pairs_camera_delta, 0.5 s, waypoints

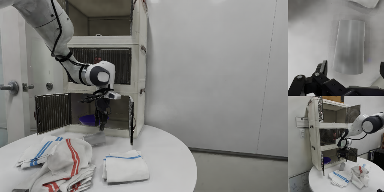R -234 170 736, -14 99 4, -54 -11 83, 87. Camera 347, 3 -99 -12

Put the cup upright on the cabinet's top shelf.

position x=-10 y=+60 z=+2 rotation rx=+0.5 ry=+2.7 rz=+0.5 grip=-1
